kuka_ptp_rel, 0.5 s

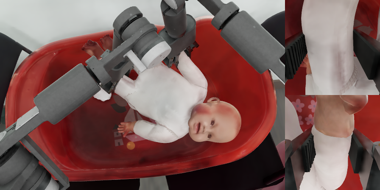R joints -15 105 46 -29 26 98 6, 626 -100 295, 13 -19 -97, 43 -87 23, 30. L joints -145 -107 151 -59 -31 101 -102, 593 81 279, 14 10 -98, 67 -74 2, 50. Camera 175 76 1104, 41 -6 -91, -15 -99 0

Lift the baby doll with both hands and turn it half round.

R: PTP_REL {A1 3.20, A2 1.58, A3 2.92, A4 6.38, A5 -0.88, A6 2.20, A7 5.62}
R: GRIP(19.5)
L: PTP_REL {A1 -0.91, A2 -0.90, A3 0.35, A4 -0.90, A5 2.74, A6 0.52, A7 5.97}
L: GRIP(10.2)
